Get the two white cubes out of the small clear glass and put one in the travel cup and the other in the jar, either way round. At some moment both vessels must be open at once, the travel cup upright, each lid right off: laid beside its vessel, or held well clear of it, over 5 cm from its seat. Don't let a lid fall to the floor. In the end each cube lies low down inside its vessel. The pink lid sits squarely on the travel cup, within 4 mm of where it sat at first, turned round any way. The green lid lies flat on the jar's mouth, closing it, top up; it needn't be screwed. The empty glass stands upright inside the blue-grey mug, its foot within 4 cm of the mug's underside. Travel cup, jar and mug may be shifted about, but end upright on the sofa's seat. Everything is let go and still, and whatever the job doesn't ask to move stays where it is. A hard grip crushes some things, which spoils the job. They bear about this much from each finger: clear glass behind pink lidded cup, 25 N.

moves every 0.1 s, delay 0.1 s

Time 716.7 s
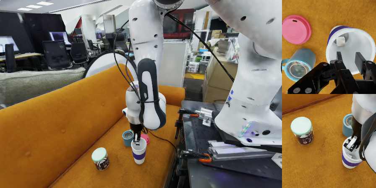C528 R493635360500600501490501400030e524468352

R512473537498508499540
R512485541498507499540
R511493541498506499538
R511500543499506500529
R506501531499503500520
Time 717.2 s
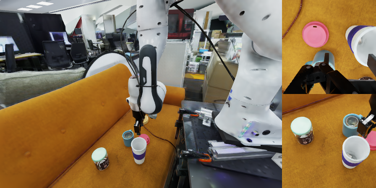C528 R497628375502600500477501403073e530461360

R504509531499503500511
R503518531498503500500
R502522529498503500500
R502534527499504500500
R501543523499504500500
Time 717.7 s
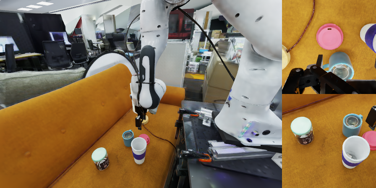C528 R499631387502600500468501405089e532464368

R500550520499505500500
R498555516499506501500
R496555513499507501500
R495550510499507502500
R493541507500506502500
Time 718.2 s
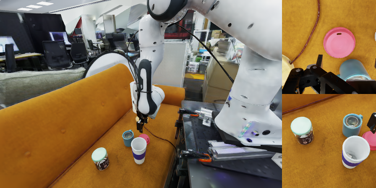C528 R502646393505600499461501408089e529477374

R493534505500505503500
R492528504500504503500
R493524503500504503500
R493521502500503503500
R494519501500503503500
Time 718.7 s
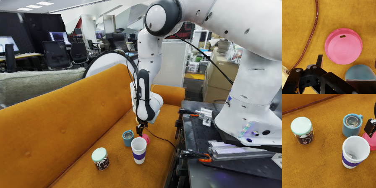C528 R501656394506600498457501410089e527487376

R494516501500503503500
R495515500500502503500
R495515500500502503500
R495514500500502503500
R495512500500502503500
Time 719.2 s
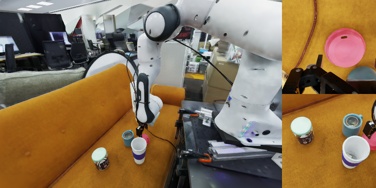C528 R501660395506600498455501411089e526491376

R495509499500501503500
R495507499500501503500
R495506499500501503500
R495505499500501503500
R496505499500501503500
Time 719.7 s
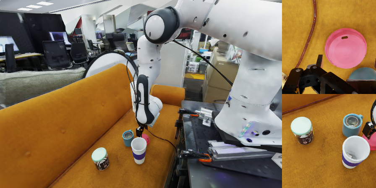C528 R501661395506600498454501411089e526493376

R496504498500501503500
R498504498
R499502499
hold
hold
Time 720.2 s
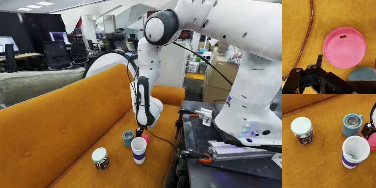C528 R500663394503600499453500412089e526495377

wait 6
R500503500
R500507500500498498500
R500515500500498497500
R500520499501498497500
R501522499501499496500
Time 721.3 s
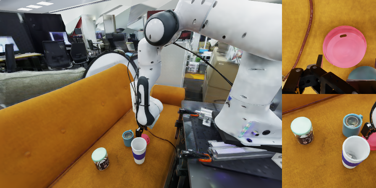C528 R500664395503600498453500412089e526496377

R502521500501499496500
R502519502501499496500
R503517504501500497500
R503514504501500497500
R504513504501500497500
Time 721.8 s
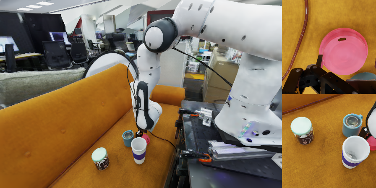C528 R499670393504600498454500411089e526501377

R504513503
R504513503
R503510503
R503508504
R503505504
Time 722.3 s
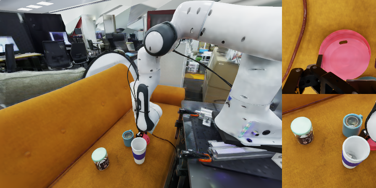C528 R500672393504600498454500411089e526504377

R503504504
R503503503
R503503503
R503503503
R502502501
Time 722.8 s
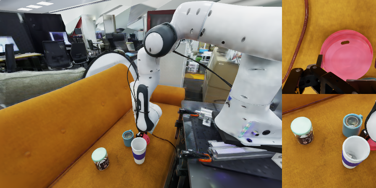C528 R500673394505600498454501411089e525505376

hold
hold
hold
hold
hold
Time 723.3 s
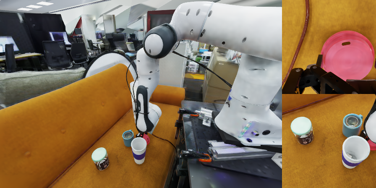C528 R500674394506600499454502411089e525505375

hold
hold
hold
R500500500500500500476
R500500500500500500476
R500500500500500500478
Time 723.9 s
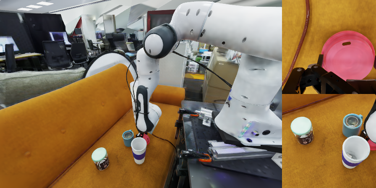C528 R501674394507600499454502411082e525505375

R500500500500500500488
R500500500500500500488
R500500500500500500488
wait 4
R500495500
R500491500
R500477500
R500464500500498499490
R500443498499496498490
R502426496499494496490
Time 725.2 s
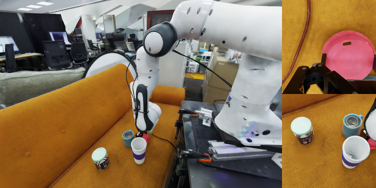C528 R500671395506600499454502411077e525502375

R503411491498492495490
R506427490499493495490
R508423487499492495490
R509422481499491495490
R507417476498489495490
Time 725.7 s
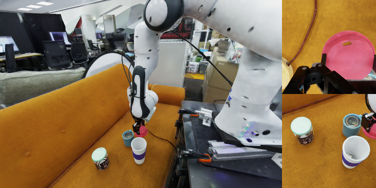C528 R497649394510599499458503409077e526481370

R501420465498489495490
R497424456499489495490
R497441451499490495490
R497457450500491496490
R498469452500493496490
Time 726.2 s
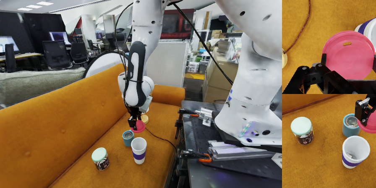C528 R492626380515599498468503405077e529461359

R501480467501495497490
R501489470501495497490
R500494474501495498490
R500497475500496498490
R499498479500496498490
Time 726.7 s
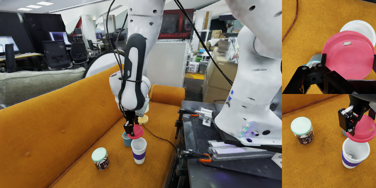C528 R489622366519598498473503404077e529457349

R499503484500497498490
R499506489500497499490
R498509492
R498511494
R497511495500498499490
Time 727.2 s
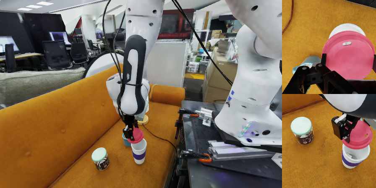C528 R490623360521598499475504403077e528458346

R496511496
R496511497
R497511497
R497508498
R497506498
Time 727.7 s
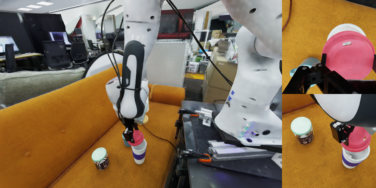C528 R490627360522598499476504403077e526460346

R496503498
R496502498
R497501498
R497501498
R498501498
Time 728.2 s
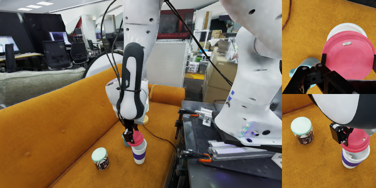C528 R489627360522597499476504403077e526461346

R498501499
hold
hold
hold
hold
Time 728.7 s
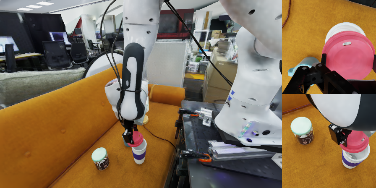C528 R489628359522598499477504403077e526462346

hold
hold
R501503500
R502506499
R504510499
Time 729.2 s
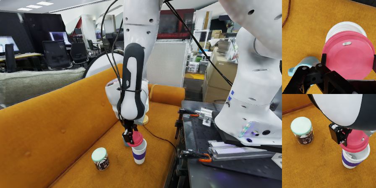C528 R489628359522598499477504403077e526462346

R504513498
R505514499
R504515499499500501490
R505512499
R505508499
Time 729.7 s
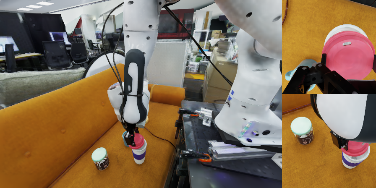C528 R490632359521598499477504403077e524465347

R507503499
R508500499
R510498498
R512498498
R513497497
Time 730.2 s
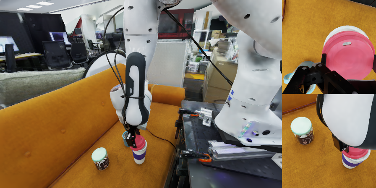C528 R492634358520598498476503403077e524466348

R516497497
R516497497
R515497497
R514497497
R514497497
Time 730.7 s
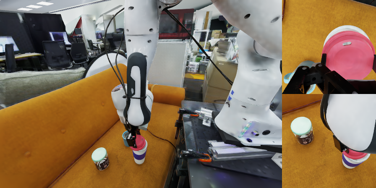C528 R492634358519598499476503403077e524466348

R514497497
R514497497
R513497498
R510498499
R505498500
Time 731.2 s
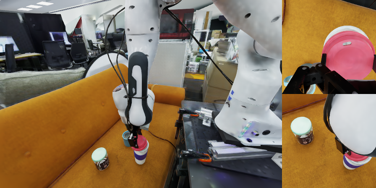C528 R495634358520598498476503403077e524466348

R501498501
R498498501
R497499502
R497499502
R497499502
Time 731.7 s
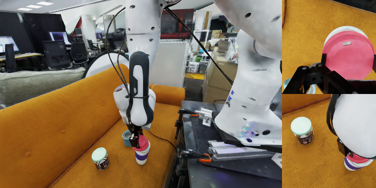C528 R496634357521598498477503403077e524465348

R496499502
R496498502
R496498502
R496499502
R497499501
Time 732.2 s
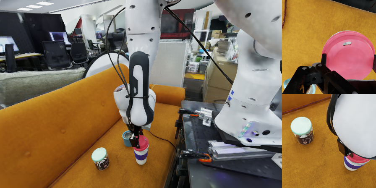C528 R496634357521598498477503403077e524465348

R498499501
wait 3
R500502500
R500504500501500501490
R500505500501500503490
R500506500502500505490
R500508500502500509490
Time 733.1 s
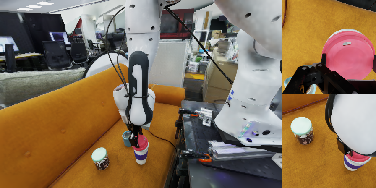C528 R495634358520598498477503403077e524465348

R501509500503500511490
R502511499503500512490
R503511499503500513490
R502511498503500512490
R502510498503500510490
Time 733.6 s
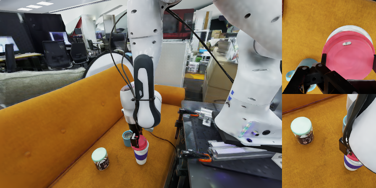C528 R495635358508600501476503403077e524466348

R502508497502500507490
R502509497501500505490
R501509497501500503490
R501509497
R501509497
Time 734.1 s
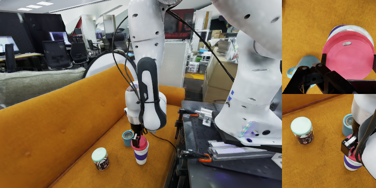C528 R495635359503600502476503403077e523467348

R501509497
R501509497
R501509497
R501505497
R501500497
R501493497
R501485497
R501478497
R500472498
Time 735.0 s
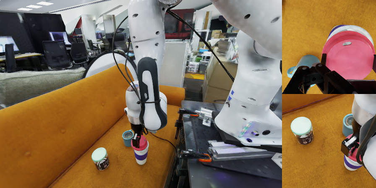C528 R495634358502600503476503403077e524466347

R496475499499500496490
R494480499499500492490
R494486500499500492490
R491491501499500492490
R491496501499500492490
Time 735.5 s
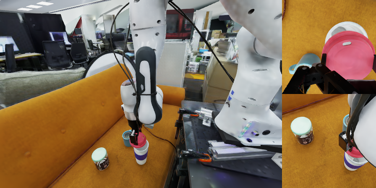C528 R493628358507600501476503403077e526461347

R491499501499500492490
R489500502499500492490
R491501501499500493490
R491502502499499494490
R492504502499499494490
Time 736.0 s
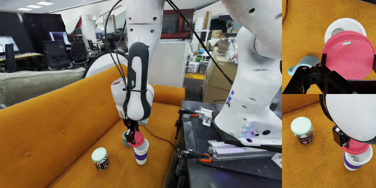C528 R490627359516599499476503403077e527460347

R494505502499500495490
R496505502500500497490
R498506502
R499506501
R500505501
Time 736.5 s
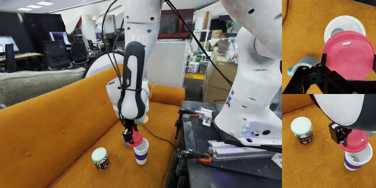C528 R489627359520598498476503403077e526461347

R499504501
R499504501
R499503501
hold
hold
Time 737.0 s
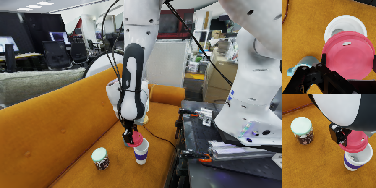C528 R488628359520598498476503403077e526462347

hold
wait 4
R503501500
R505504499
R508507498
R511511498
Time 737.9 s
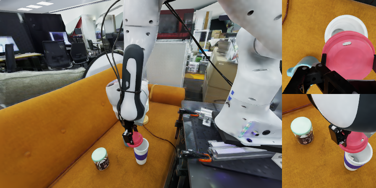C528 R489629359521598498477503403077e525463346

R513513497
R513513497
R511511497
R510509497
R510505496
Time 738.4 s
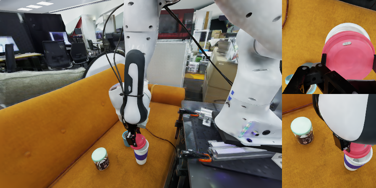C528 R493633359523597498477504403077e524465347

R510502496
R510501495
R510500495
R510499495
R511498495
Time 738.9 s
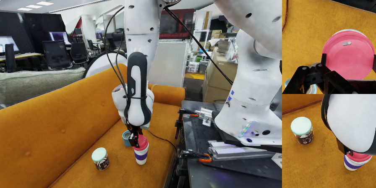C528 R496634358523597498477504403077e524466347

R510498495
R509498495
R509498495
R508498496
R508498496
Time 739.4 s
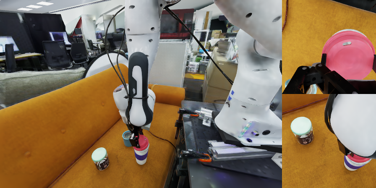C528 R497634358521598499477504403077e524465346

R507498496
R506499496
R503499497
R501500498
hold
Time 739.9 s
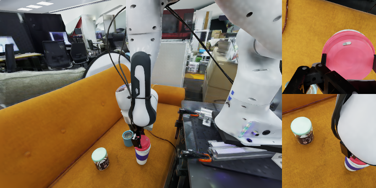C528 R499634357521598499477504403077e524464346

hold
R498500499
R498500499
R498500499
R498500499
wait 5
R499500502
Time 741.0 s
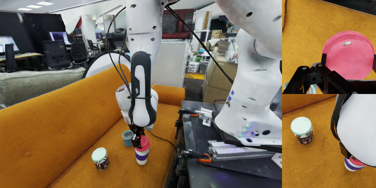C528 R499634356521598498476503403077e524464347

R499500502
R499500502
R499500502
R499500502
R499502502
R499504502500500501490
R499505501501500503490
R499506501501500505490
R500508500502500508490
R502508500502500510490
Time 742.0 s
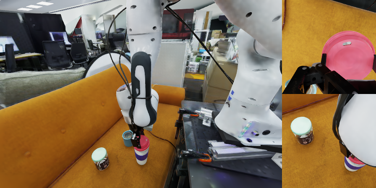C528 R498634357518598499476503403077e524465347

R503509499502499511490
R503508499502499511490
R503508499502499510490
R503507500502499509490
R503506501502499506490
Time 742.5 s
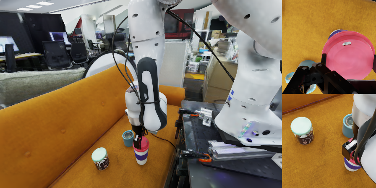C528 R497636357506600501476503403077e523467347

R502505501501500503490
R501504500
R501503500
R501503500
R502503500
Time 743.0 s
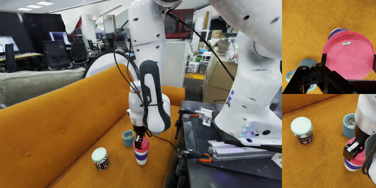C528 R498636357501600502476503403077e523468347

R502503500
R502503500
R502502500
R502502500
R502502500
R502502500500499500514
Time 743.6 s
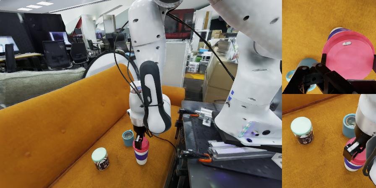C528 R498637357501600503475503403077e522469347

R502502500500499500512
R502502500500499500512
R500501500500499500505
R496498501
R495496501
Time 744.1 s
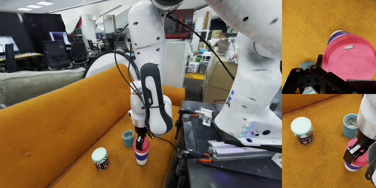C528 R499638357501600503475503403089e522470347

R494496501
R496496501
R498496500
R500497500
R501497500
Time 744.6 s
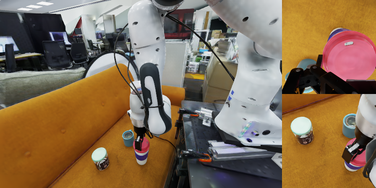C528 R498638357501600503476503403089e522470347

R501493500
R501490500
R502481500
R505473499
R506462499
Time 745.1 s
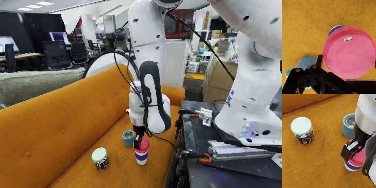C528 R496636357499600503476503403089e522469347

R508453499
R508451499
R509451500
R510461500
R511470500
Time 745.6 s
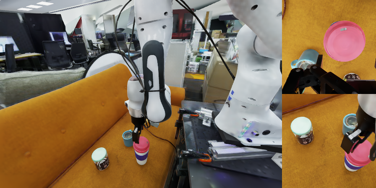C528 R495623357499600503476502403089e529456346

R511482500
R510491501
R509496501
R507498501
R506499501
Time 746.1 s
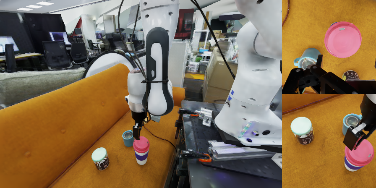C528 R496616357499600502476502403089e534450345

R506499501
R504498501
R503498500
R501498500
hold
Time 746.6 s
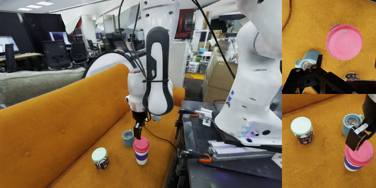C528 R498616357501600502476503403089e534449345

hold
hold
hold
hold
hold
